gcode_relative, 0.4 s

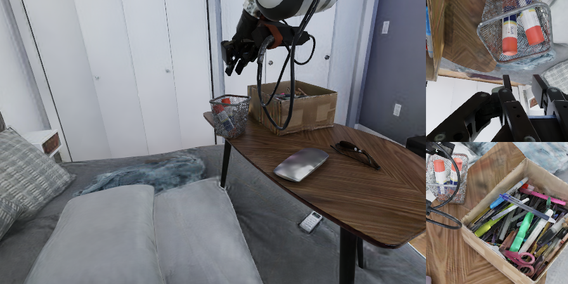R 723 200 195, 53 17 -83, -26 97 3, 31. Camera 32 484 313, 87 -27 -41, -31 -95 -5

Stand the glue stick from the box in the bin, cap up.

G91 G1 X-0.5 Y-0.5 Z0.6 A0.0 B0.0 C0.0 S31.0
